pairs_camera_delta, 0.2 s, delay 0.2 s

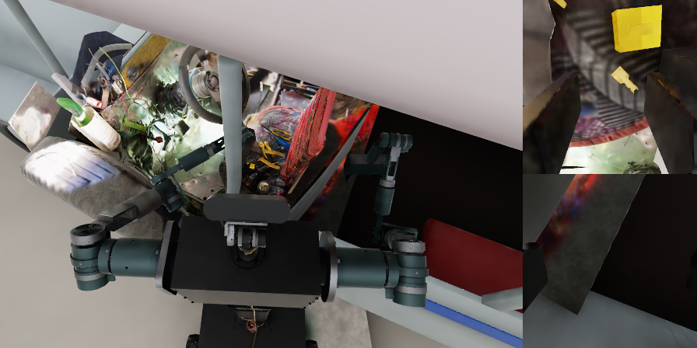R 391 15 1271, -2 45 89, 100 1 2, 80. L -67 -66 1427, 8 41 91, -41 84 -35, 37. Camera 1263, 1 -47 -88

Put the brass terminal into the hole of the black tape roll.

L: position x=+0 y=+2 z=+3 rotation rx=-0.1 ry=+0.4 rz=+0.5 grip=-2
